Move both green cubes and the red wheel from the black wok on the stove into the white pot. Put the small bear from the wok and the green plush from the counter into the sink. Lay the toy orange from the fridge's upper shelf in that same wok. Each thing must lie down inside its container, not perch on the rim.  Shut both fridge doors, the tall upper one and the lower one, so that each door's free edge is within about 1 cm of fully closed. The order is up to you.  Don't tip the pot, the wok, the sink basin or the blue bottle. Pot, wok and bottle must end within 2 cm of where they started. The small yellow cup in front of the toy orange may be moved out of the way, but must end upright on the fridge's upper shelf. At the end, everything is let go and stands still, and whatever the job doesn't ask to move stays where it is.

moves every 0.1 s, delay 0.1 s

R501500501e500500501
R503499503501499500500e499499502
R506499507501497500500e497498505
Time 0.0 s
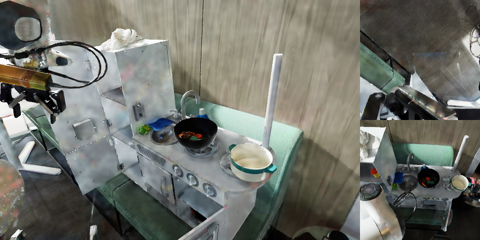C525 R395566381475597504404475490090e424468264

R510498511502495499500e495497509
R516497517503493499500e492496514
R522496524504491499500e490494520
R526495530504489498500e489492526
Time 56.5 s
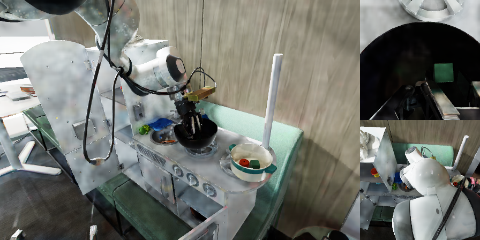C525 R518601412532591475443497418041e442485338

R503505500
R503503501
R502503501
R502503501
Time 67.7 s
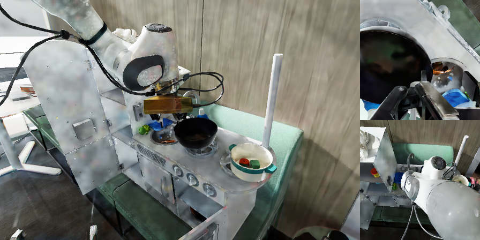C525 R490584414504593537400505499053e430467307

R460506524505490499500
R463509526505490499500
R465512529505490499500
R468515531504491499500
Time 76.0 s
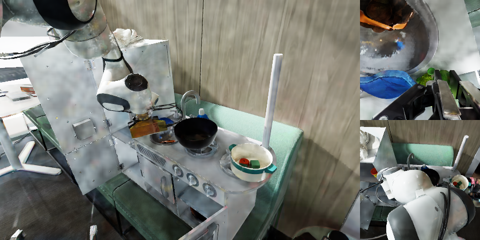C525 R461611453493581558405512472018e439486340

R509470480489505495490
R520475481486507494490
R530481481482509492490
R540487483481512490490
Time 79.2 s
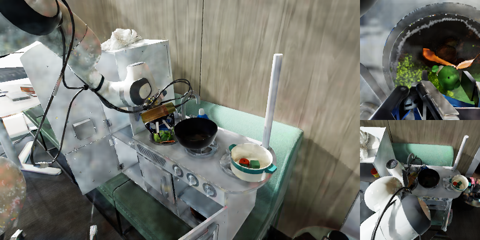C525 R485617452529595514407531480050e418498355

R505507492498503501500
R501505492
R498502493
R497499495
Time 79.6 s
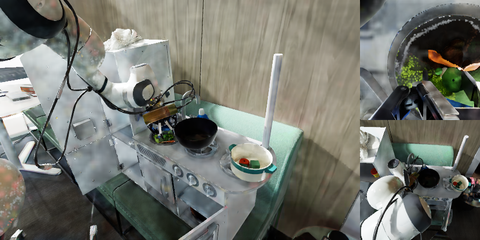C525 R488619452529595513406531483050e419499356

R497498496
R497498496
R497498496
R498497497
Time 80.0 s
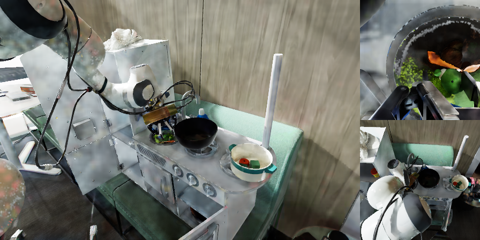C525 R488619452529595512407531483050e419499356

R498497498
R498497498
R498497498
R498498498
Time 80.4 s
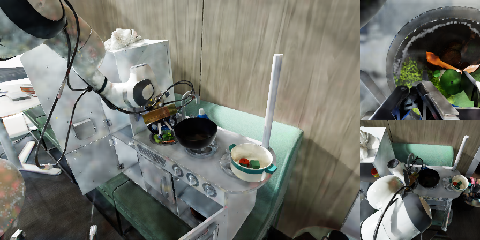C525 R487619451529595512406531483050e419499355

R499499498
R499500498
R499501498
R499501498
R499501498
hold
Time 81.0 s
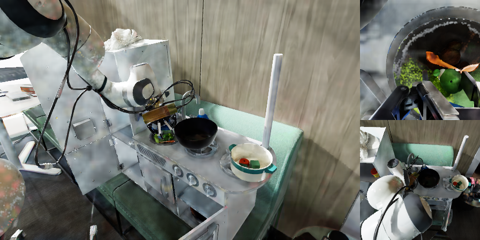C525 R487619451528595512406530483050e419499355

hold
hold
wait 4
R498486499
R494472497
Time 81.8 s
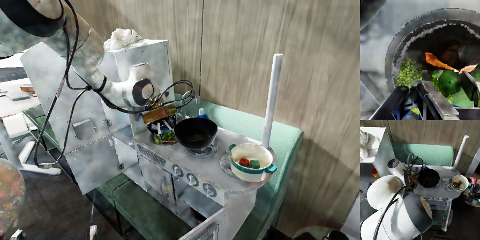C525 R487618451528595512406530483050e419498354

R490460495
R487453492
R485451490
R484452488
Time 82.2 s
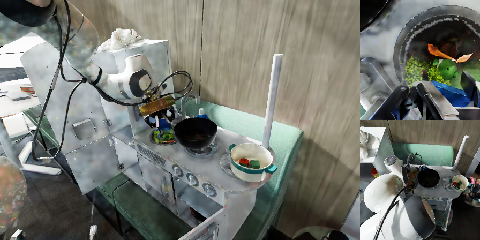C525 R484608451529595513407531481050e417493350

R480457485500503500518
R475461482500503500518
R468469479501504500515
R463475477502504501506
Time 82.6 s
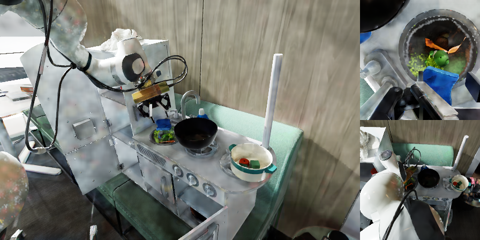C525 R479595449530594514407532482065e415485342

R460481475502505501500
R459485473503505501500
R459487473503505500500
R458487474504505500500
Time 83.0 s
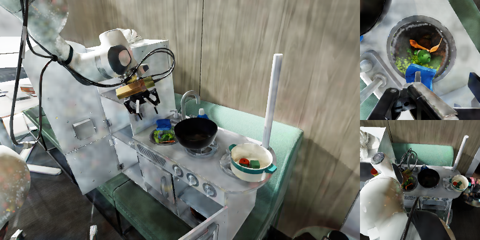C525 R467589443530594515407533485068e412478333

R458487476505505501500
R458486477505504501500
R459486478505504501500
R460486478505504501500
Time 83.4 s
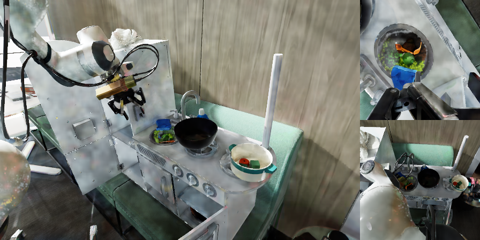C525 R454586436532593516407534488068e412472322

R460485477505505501500
R460485476504505501500
R460484477505506501500
R460483478505507502500
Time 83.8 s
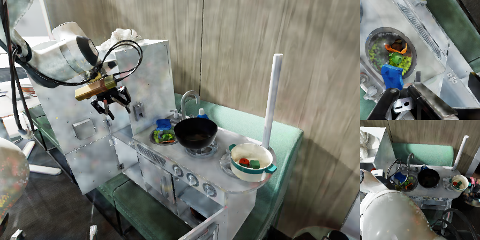C525 R442583430534592520407536492068e418468313

R459481483508509501500
R458479487511511500500
R462477496515514498500
R466476503517517498500
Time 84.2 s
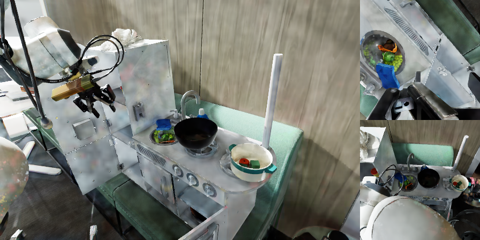C525 R429578426535590526407536502068e424466305

R474478512519518497500
R482479518520519497500
R489481523520520496500
R495481528520520495500
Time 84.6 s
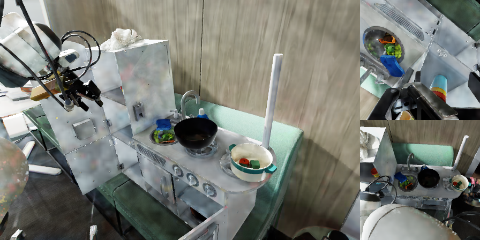C525 R419572428541584537409534522068e424466302

R499480534521520494500
R500481539521521494500
R501483542521521494500
R501485544521521493500
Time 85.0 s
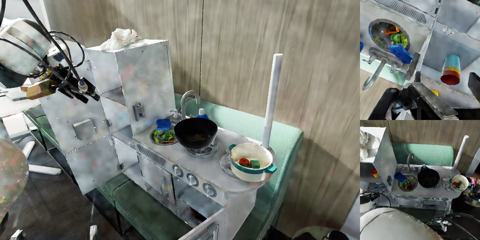C525 R417567433550574545416529545068e421466304

R501486545521520493500
R501486546521520493500
R500486546521520493500
R500486546521519493500
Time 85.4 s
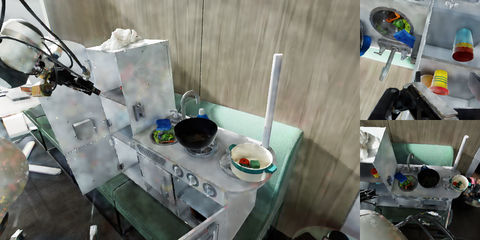C525 R417562442561563548427521565068e413468310

R498490537516514494500
R498491534515513494500
R498491531514512494500
R498490529513512495500
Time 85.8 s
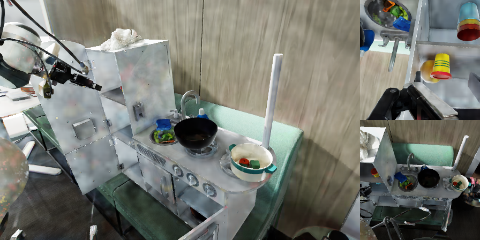C525 R418559450569553548437512577068e405471317

R496492526511510495500
R496494524509509496500
R495495521508508496500
R496496520508508496500
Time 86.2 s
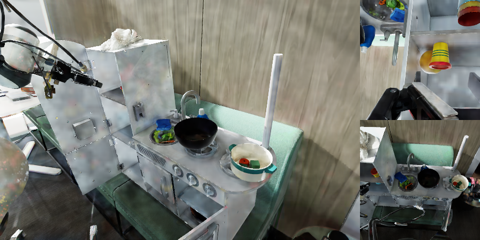C525 R418557455574547547444505583068e400473321

R495496519507508497500
R495497518507507497500
R495498517506507497500
R495500513504506498500
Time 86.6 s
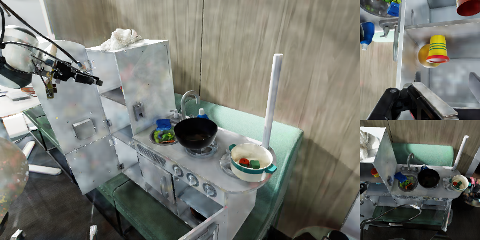C525 R418555458578543547448501586068e397476323

R495501511503504498500
R495502508502504499500
R495502507501503499500
R496502506501503499500
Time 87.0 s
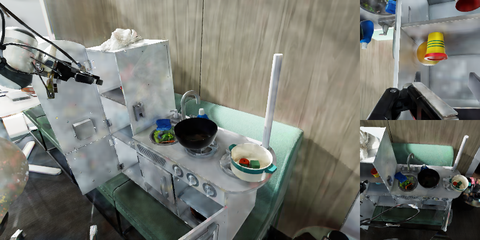C525 R418555460579541546450499586068e396477325

R496502506501503499500
R496503506
R496503504
R498502503
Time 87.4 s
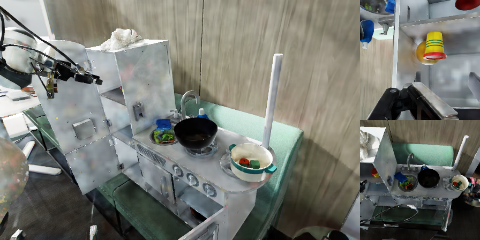C525 R417555461580540545451499587068e394478326

hold
hold
R502499499
R502499498
